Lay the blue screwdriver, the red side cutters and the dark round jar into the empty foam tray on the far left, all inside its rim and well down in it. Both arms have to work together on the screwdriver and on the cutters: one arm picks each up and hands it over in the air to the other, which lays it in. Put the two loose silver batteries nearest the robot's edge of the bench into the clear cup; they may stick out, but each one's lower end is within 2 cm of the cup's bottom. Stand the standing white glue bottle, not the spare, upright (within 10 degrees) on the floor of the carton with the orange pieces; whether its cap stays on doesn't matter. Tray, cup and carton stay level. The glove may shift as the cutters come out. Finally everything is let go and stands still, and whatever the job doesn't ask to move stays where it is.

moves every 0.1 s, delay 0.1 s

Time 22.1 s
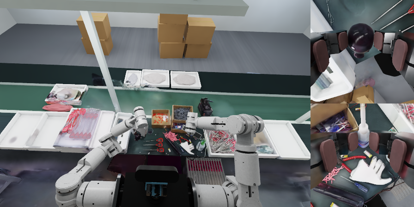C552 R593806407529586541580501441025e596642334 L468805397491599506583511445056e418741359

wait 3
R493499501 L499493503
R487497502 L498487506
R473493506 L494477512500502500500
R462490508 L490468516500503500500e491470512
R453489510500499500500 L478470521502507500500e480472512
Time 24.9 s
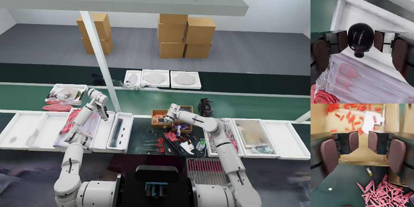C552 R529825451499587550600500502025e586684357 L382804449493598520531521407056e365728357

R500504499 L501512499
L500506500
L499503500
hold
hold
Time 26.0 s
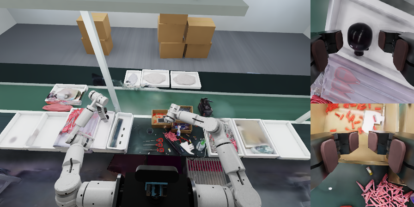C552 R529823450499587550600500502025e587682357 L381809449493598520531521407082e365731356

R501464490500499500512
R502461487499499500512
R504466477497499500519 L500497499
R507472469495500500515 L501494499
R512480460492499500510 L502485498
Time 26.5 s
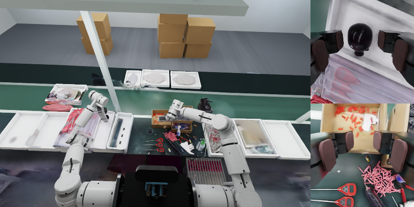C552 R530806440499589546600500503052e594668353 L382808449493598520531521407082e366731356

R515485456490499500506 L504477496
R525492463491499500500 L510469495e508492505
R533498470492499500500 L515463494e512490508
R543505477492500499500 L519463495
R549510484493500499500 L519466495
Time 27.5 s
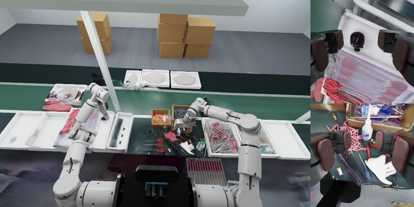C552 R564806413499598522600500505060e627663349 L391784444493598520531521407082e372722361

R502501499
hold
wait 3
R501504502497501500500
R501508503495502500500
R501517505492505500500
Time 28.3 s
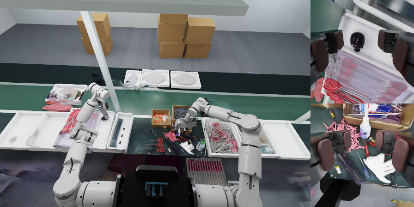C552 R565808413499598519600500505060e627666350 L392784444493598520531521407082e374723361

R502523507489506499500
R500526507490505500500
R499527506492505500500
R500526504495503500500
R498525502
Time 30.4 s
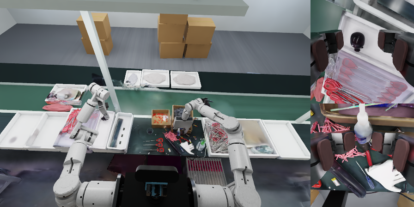C552 R566830417499600502600501495031e617686360 L392784444493598520531521407082e374723361

R500499500500500500487
hold
R500501500500500500509
hold
hold
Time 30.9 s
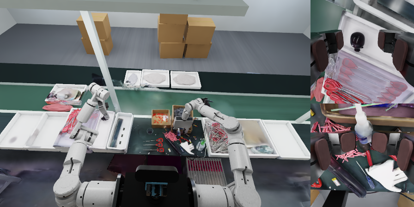C552 R566830418499600502600501495018e617686360 L392784444493598520531521407082e374723361

hold
hold
hold
hold
hold
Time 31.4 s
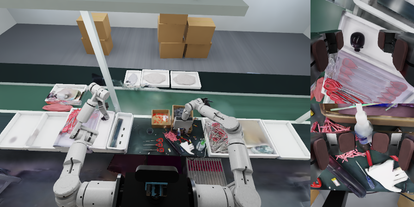C552 R566830417499600502600501495017e617686360 L392784444493598520531521407082e374723361

hold
hold
hold
hold
hold
hold
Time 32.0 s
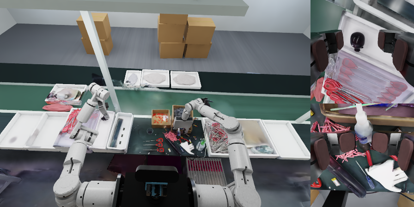C552 R566830417499600502600501495018e617686360 L392784444493598520531521407082e374723361

hold
hold
hold
hold
hold
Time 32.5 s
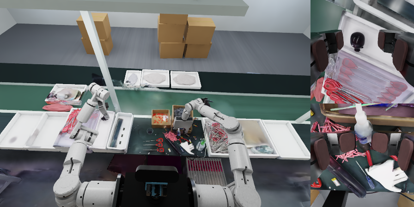C552 R566830417499600502600501495018e617686360 L392784444493598520531521407082e374723361

hold
hold
hold
hold
hold
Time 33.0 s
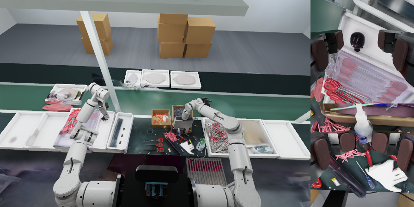C552 R566830417499600502600501495016e617686360 L392784444493598520531521407082e374723361

hold
hold
hold
hold
hold
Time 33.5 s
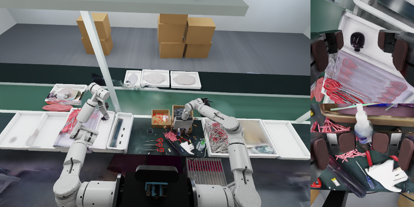C552 R566830417499600502600501495017e617686360 L392784444493598520531521407082e374723361

R501504500
R500505499
R499499499
R500493498502500500500
R500490497504500500500
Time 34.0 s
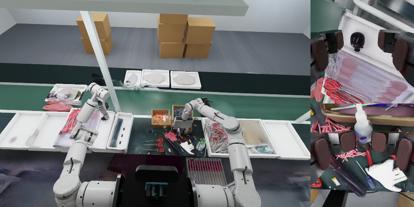C552 R565829417499600503600501495016e618683359 L392784444493598520531521407082e374723361

R499487496507499500500
R498484495510499500500
R497485493510499500500
R500500500500500500500
R500500500500500500500
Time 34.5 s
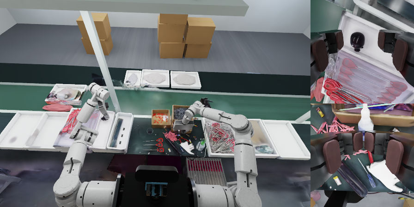C552 R565823415500599515600501496017e621673355 L392784444493598520531521407082e374723361

R498498499503501500500
R499497498
hold
hold
R500500500500500500537
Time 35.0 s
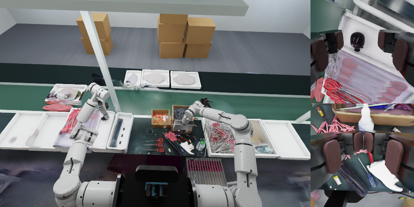C552 R564823415500599516600501496017e621673355 L392784444493598520531521407082e374723361

R500499500500500500537
R500500500500500500510
hold
R501501501498500500500
R501502503496499500500
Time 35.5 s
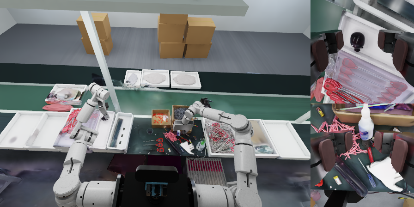C552 R565823415500599515600501496054e621673355 L392784444493598520531521407082e374723361

R501504506494499500500
R502506507493500500500
R501509506493500501500
R502511508494500500500
R501511504497500500500
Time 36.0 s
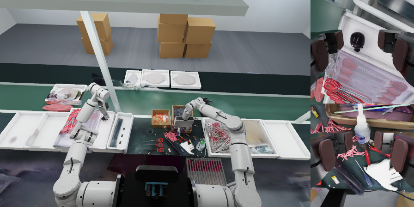C552 R567826419500600504600500497055e618682358 L392784444493598520531521407082e374723361

R499510501
R500506500
R500504500
R500502500
hold
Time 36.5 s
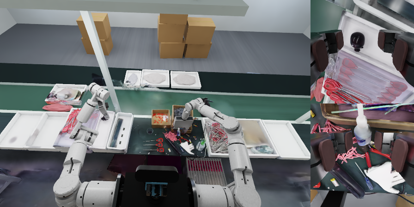C552 R566829419499600502600501497055e616686360 L392784444493598520531521407082e374723361

hold
hold
R500501501500500500491
R500501502500500500491
R500500501500500500489
R499500500500500500490
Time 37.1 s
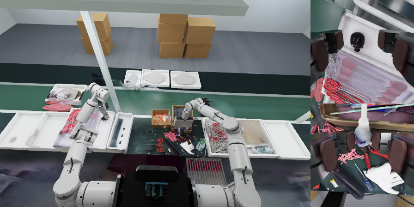C552 R566830419499600502600501497042e616687360 L392784444493598520531521407082e374723361

R499500500500500500495
R500500500500500500491
hold
hold
R500499500
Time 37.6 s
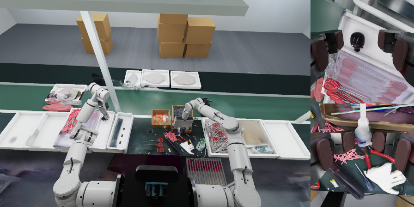C552 R566830420499600502600501497027e616686360 L392784444493598520531521407082e374723361

R500498500
R500496499
R500494499
R500494499
R500495499
R500496499
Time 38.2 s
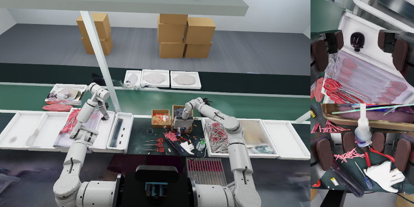C552 R566828419500600502600500498027e617685359 L392784444493598520531521407082e374723361

R500497499
hold
hold
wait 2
R499498499502500500500
R499497498504500500500
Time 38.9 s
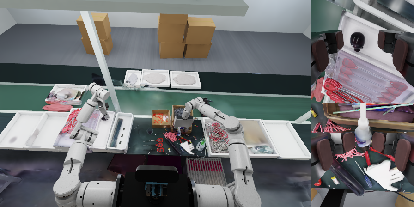C552 R566827418499600503600501497027e617683359 L392784444493598520531521407082e374723361

R498494496508500500500
R498491495511500500500
R497488494513499500500
R495488492514499499500
R491485495515500499500
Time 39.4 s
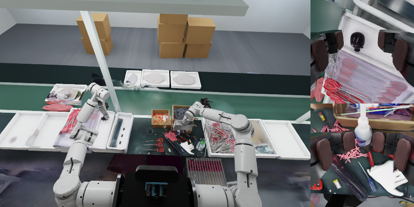C552 R564823417500598522600501496027e619670353 L392784444493598520531521407082e374723361

R485484498515501499500
R480485500515502499500
R477484502515502498500
R474485506512501498500
R472487509509500498500
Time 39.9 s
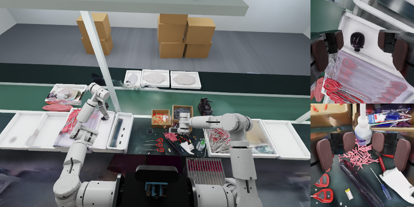C552 R552814417503587550600502491027e593653343 L392784444493598520531521407082e374723361

R470491515506500499500
R467493519503499499500
R469495523e500521516
R471496527e505525519
R476500529
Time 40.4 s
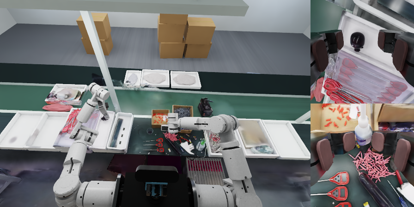C552 R538810428505583555600500491027e582657343 L392784444493598520531521407082e374723361

R480501534
R486504535
R489507533
R492514527
R495521522
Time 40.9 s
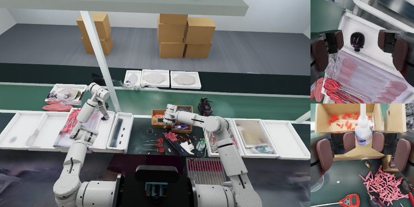C552 R531811447505583555600500491027e582671351 L392784444493598520531521407082e374723361

R497525513e499530511
R499528507e500528509
R498527501
R500523500
R500516499
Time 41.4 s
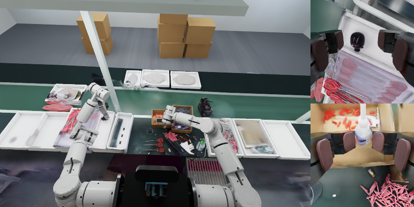C552 R530824452505584554600500490027e581684355 L392784444493598520531521407082e374723361

R500512499
R500507500
R500504500
R500501500
Re504503502
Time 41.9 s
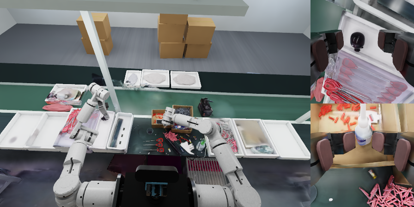C552 R530829452505584554600500490027e580687356 L392784444493598520531521407082e374723361

Re504503502
hold
hold
hold
hold
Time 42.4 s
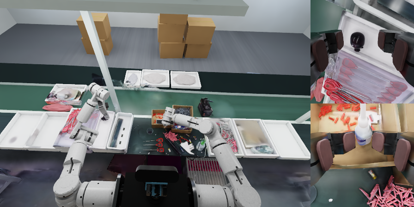C552 R530828452505584555600500490027e580688356 L392784444493598520531521407082e374723361

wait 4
R500501500
hold
R500501500
R500502500
hold
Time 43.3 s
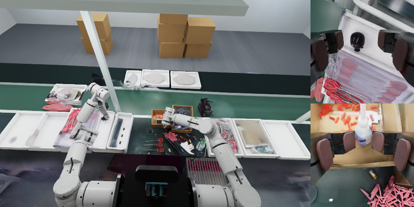C552 R529829452505584555600500491027e580688356 L392784444493598520531521407082e374723361

R500502500
R500501500500500500525
R500500500500500500525e505504503
R500500500500500500506e506504503
hold
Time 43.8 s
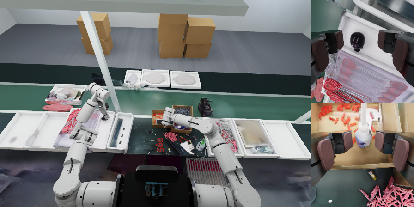C552 R530829452505583555600500491050e581689357 L392784444493598520531521407082e374723361

hold
hold
R500498499
R500496498
R500490495
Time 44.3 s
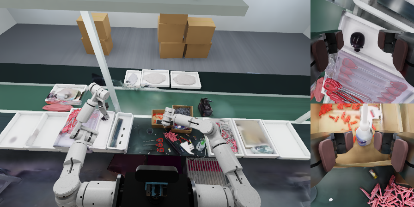C552 R529829451505584554600500491051e582688357 L392784444493598520531521407082e374723361

R500486493
R499480490
R499475487
R499470485e511478497
R499467484e512477497
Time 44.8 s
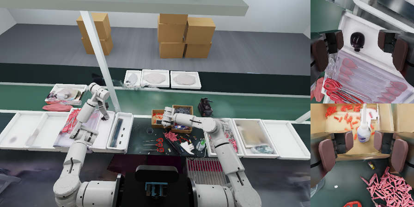C552 R529820445505584554600500491051e583680355 L392784444493598520531521407082e374723361

R497471485
R498474487
R499481492
R499487497
R499494498
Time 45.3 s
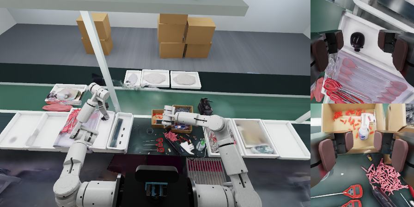C552 R528807438505584554600500491051e587670353 L392784444493598520531521407082e374723361

R499498500
hold
hold
R501499495499496500500
R502499490498492499500
R506499482495484497500
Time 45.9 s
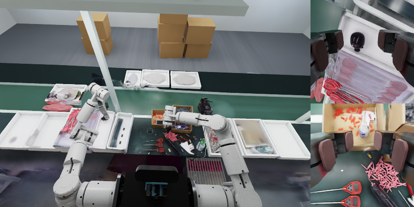C552 R529807436503585553600500495051e591669353 L392784444493598520531521407082e374723361

R507500474493477496500
R510499468492473496500
R512500462490469495500
R512499462489468496500
R512500462489469496500
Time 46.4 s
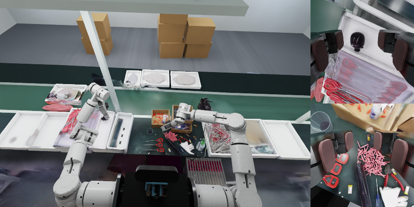C552 R532806419487592537588494547051e614668354 L392784444493598520531521407082e374723361

R511501464491469495500e527507499
R510502464491468495500e514503499
R511505466493468494500
R509508468496468494500
R506512469498467494500
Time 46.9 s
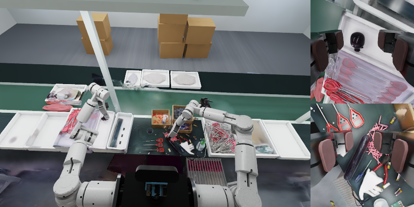C552 R538809396484598509536498593051e626674355 L392784444493598520531521407082e374723361

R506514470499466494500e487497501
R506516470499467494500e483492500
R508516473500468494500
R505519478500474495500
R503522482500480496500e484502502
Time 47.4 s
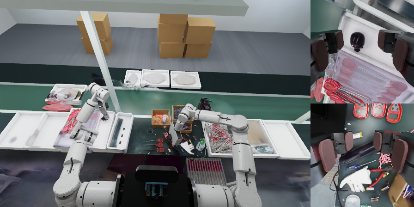C552 R540817382491600500481498598051e621676356 L392784444493598520531521407082e374723361

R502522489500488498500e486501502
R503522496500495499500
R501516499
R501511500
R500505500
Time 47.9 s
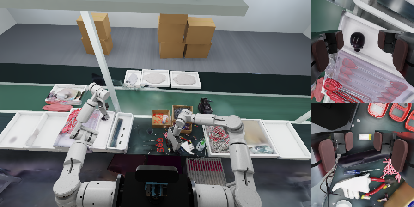C552 R541827377494600498465500594051e616679358 L392784444493598520531521407082e374723361

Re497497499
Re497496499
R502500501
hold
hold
